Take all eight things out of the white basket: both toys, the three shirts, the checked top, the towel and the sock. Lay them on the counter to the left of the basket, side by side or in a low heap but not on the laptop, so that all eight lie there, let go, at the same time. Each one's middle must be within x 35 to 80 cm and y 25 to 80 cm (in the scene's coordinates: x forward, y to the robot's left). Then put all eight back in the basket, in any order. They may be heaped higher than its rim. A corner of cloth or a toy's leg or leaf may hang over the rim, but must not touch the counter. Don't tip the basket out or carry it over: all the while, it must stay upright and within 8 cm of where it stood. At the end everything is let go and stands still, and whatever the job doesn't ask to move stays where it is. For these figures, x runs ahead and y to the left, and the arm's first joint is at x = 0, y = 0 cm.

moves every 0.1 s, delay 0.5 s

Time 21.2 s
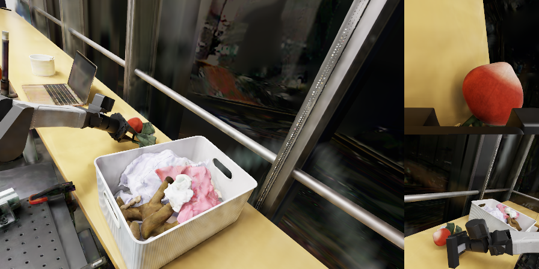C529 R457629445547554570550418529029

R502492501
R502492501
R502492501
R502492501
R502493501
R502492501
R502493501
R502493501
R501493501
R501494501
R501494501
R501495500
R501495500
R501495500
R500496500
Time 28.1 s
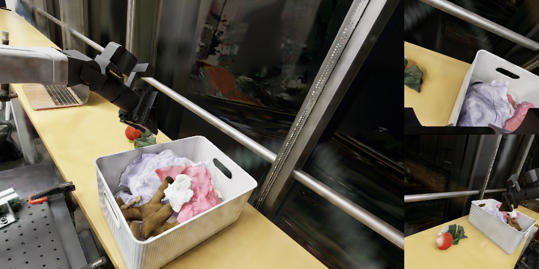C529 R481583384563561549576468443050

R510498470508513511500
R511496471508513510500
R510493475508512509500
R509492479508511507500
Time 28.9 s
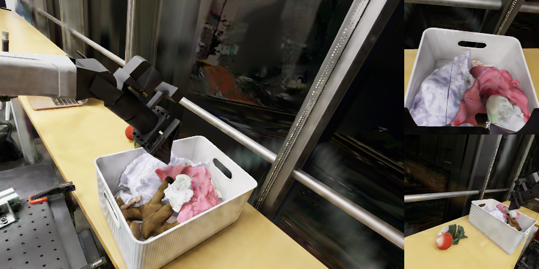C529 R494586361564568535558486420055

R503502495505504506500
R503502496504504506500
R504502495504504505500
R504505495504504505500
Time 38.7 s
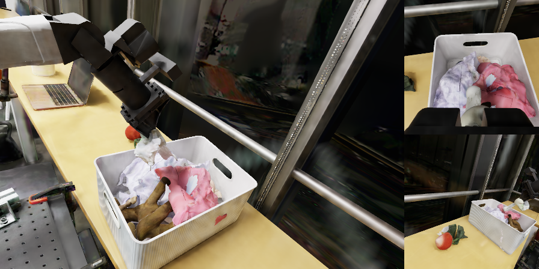C529 R482572363556573540559499419003

R485486538508490493498
R482487542508489493498
R487488535507491494498
R485490538507490494498
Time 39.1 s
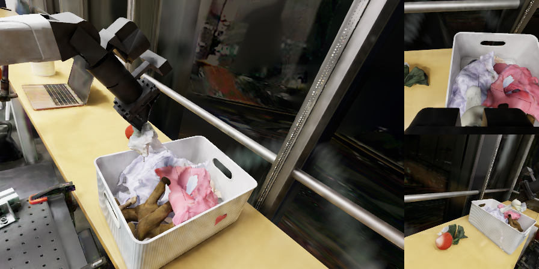C529 R476572371552572545566499425003

R485492539507490494498
R482493544508489494498
R488494539507491495498
R486499540507491496498
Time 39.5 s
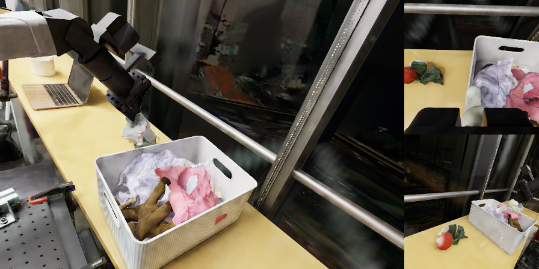C529 R469571380548571552574500432003

R486503541506491496498
R481506544506490497498
R486505538506492497498
R484507538505492497498
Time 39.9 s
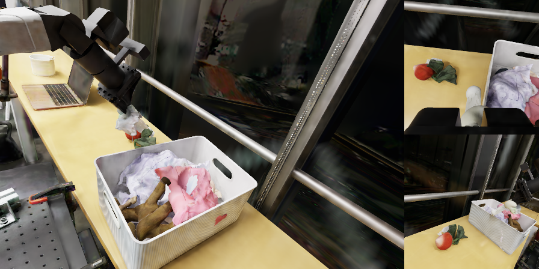C529 R462571386544570557579499439003

R483508538505492497498
R479511541505492497498
R484509536505493497498
R483512535505493498498
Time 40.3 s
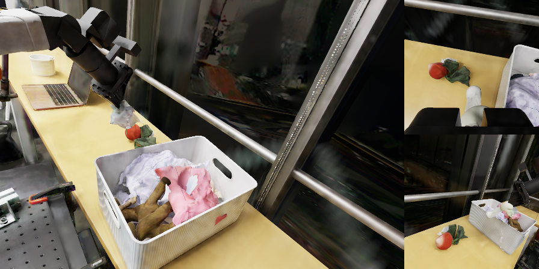C529 R454573395538570561585500448003

R483515534505494498498
R478520537504493498498
R483519532503494499498
R480522533502494499498
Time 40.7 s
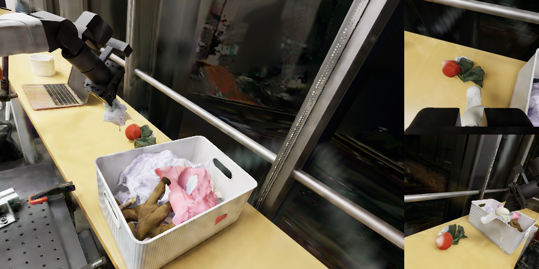C529 R446576402532570564589500455003

R480523533502494499498
R477523536503493499498
R483516532504494499498
R483517533505495498498
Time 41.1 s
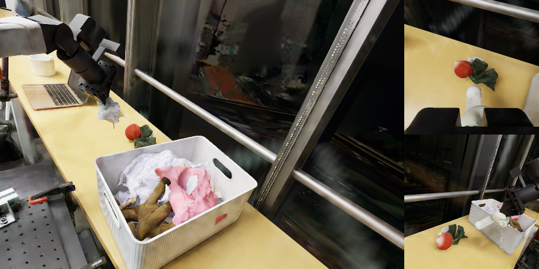C529 R438580409528570566592500461003

R484518535506495498498
R482522539506494498498
R486519534506495498498
R488525534505496499498
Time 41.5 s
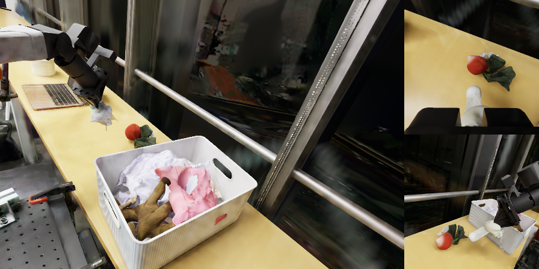C529 R430588414522574564595500468003

R492526535506497498498
R492530538507497498498
R494522533507497498498
R495525532507498498498
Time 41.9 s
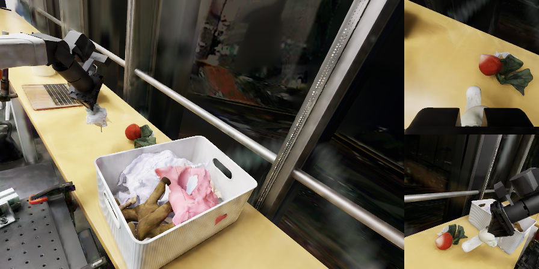C529 R425593419519574565596500472003

R499526533508498498498
R501532535508499498498
R501527530507499498498
R501527527506499499498
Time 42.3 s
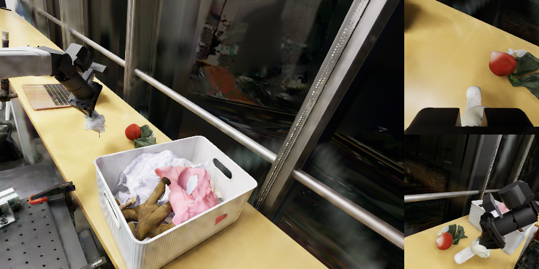C529 R422603424516576563597500475003

R501521527507499498498
R502516529509499498498
R502514528509499498498
R502509525509499498498
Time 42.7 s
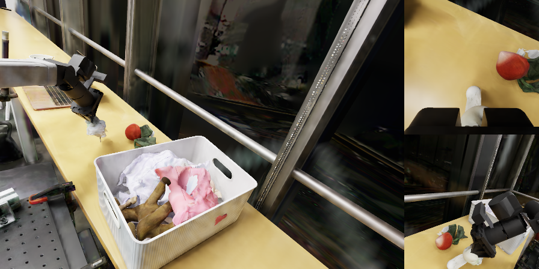C529 R421614429515576563597500477003

R501507523509499498498
R501505523509499498498
R501506522508499498498
R500510521507499498498
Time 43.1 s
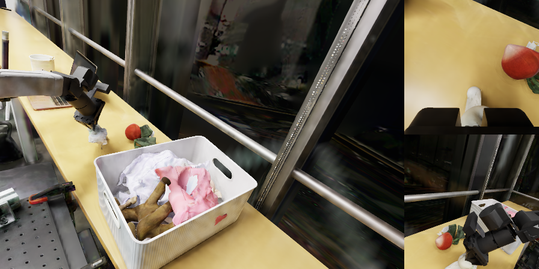C529 R421621431515577563597500477003

R500512519506499499498
R500511519506499499498
R500507519507499498498
R500502519507499498498
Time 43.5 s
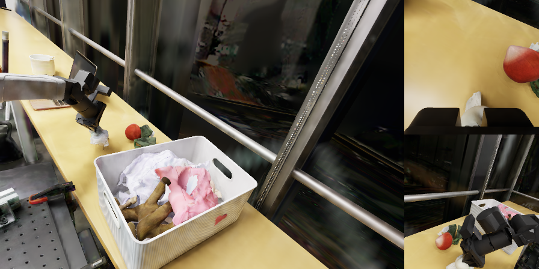C529 R422624434515575564597500477003

R500499518507499498498
R500499517507500498498
R499501516507500499498
R499502515506499499498
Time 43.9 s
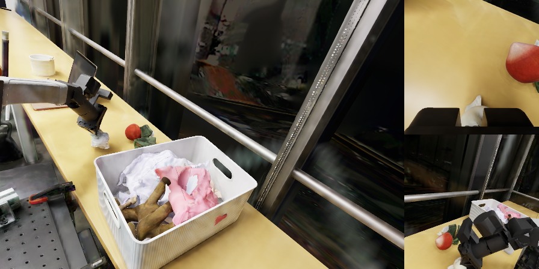C529 R422628434515576563597500477003

R499502513506499499498
R499502510504500499498
R500499507503500499498
R501499503
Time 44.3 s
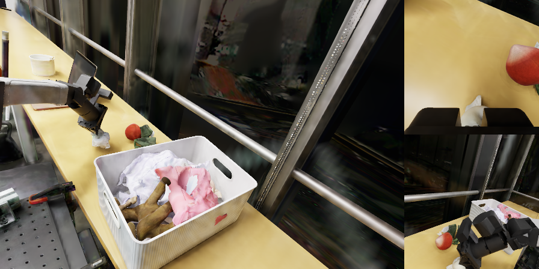C529 R422627436515575565597500477003

hold
hold
R501501498
R501502498
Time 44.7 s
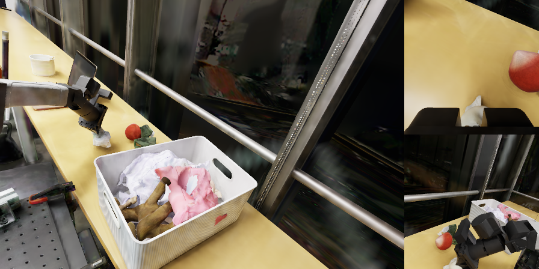C529 R422628438516572568597500478003

R501502498
R500502498
R500502498
R500502498
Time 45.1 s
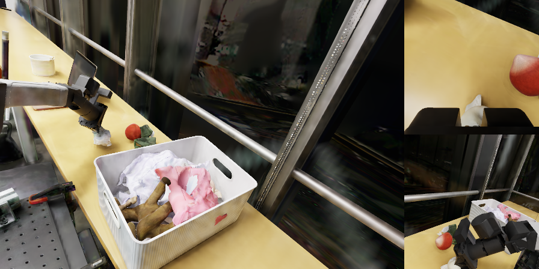C529 R422627439516571569597500478003

R500502498
R500503498
R500505498
R500505498
R500504498
R500504498499500501540
R500504499500500501540
R500504498499500501536
R500503499500500500514
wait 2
R501496502
R501495503
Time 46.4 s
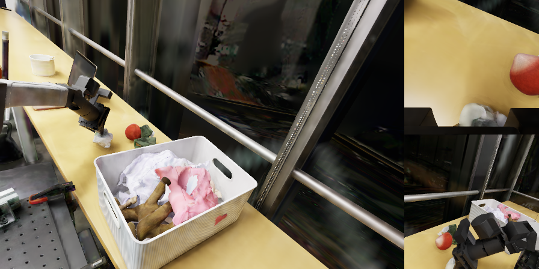C529 R422628439516571568597500478039

R501495502
R501481502504501500500
R500468501506502501500
R500448501509503502500
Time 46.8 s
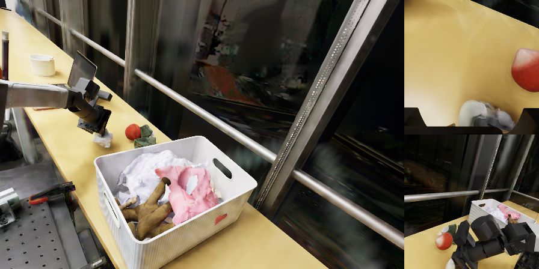C529 R421630438515572567597500478045

R499425502513504502500
R500425504513504501500
R500415504515504502500
R500415501515505503500
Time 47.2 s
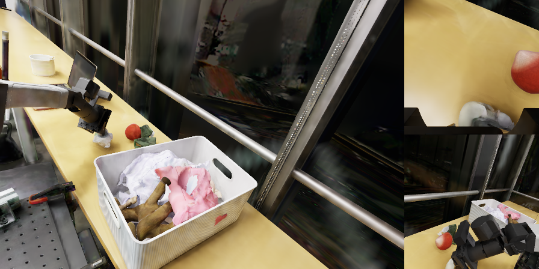C529 R421630439516572568597500478045

R502414499515506503500
R504407496516506504500
R505422496513505503500
R516424486513509502500
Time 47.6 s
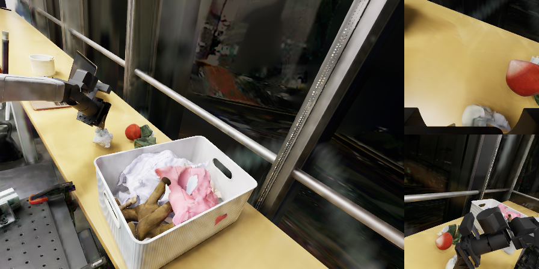C529 R421619439517567572597503475045

R525428475511512502500
R533443466508515502500
R537456462506517502500
R538469462503518501500
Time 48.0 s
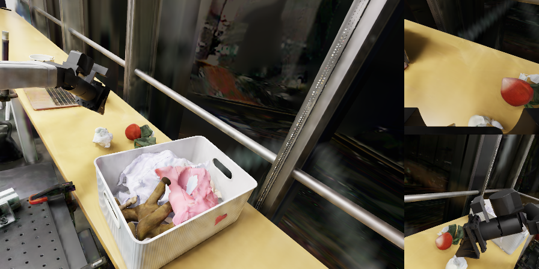C529 R421599440518557580595509471045

R538479464502518501500
R537482465502518500500
R537482464502518500500
R538478463503518499505
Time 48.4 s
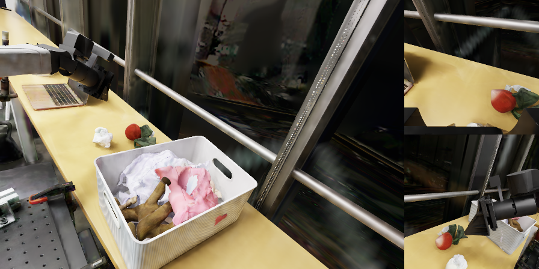C529 R427586435524551582593514465045

R539473464504518498505
R538472463504518498500
R538473464504519498500
R537476463503519499500
